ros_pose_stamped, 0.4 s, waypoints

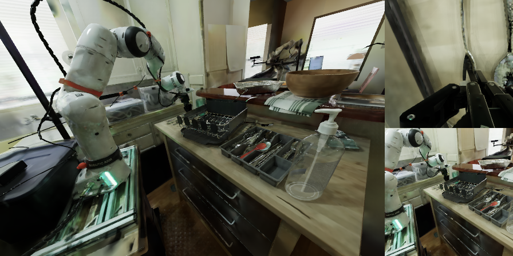R 529 335 47, 7 -39 -92, -5 92 -39, 3. Camera 215 -554 383, 30 85 -43, 92 -38 -11
pose: {position: {x: 0.5294, y: 0.3353, z: 0.0472}, orientation: {x: -0.032, y: 0.979, z: -0.201, w: 0.029}}
gripper: {position: 0.0033}

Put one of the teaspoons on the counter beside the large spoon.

pose: {position: {x: 0.5308, y: 0.3282, z: 0.0272}, orientation: {x: -0.022, y: 0.977, z: -0.207, w: 0.045}}
gripper: {position: 0.0000}
